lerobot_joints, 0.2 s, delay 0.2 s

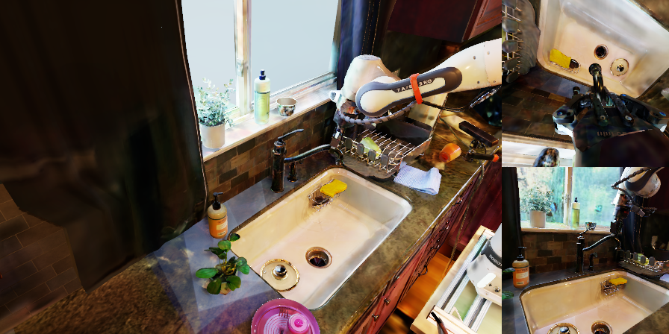R joints 9 3 3 -116 3 128 -16, 588 133 250, 14 9 -99, -41 91 2, 22. Camera 35 1016 880, 61 -53 -58, -66 -76 0
{"j1.pos": 8.9, "j2.pos": 2.6, "j3.pos": 2.7, "j4.pos": -116.2, "j5.pos": 3.4, "j6.pos": 128.2, "j7.pos": -16.2, "grip.pos": 25}

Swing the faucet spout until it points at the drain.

{"j1.pos": 13.1, "j2.pos": 1.5, "j3.pos": 5.9, "j4.pos": -117.9, "j5.pos": -3.5, "j6.pos": 129.5, "j7.pos": 9.7, "grip.pos": 0}
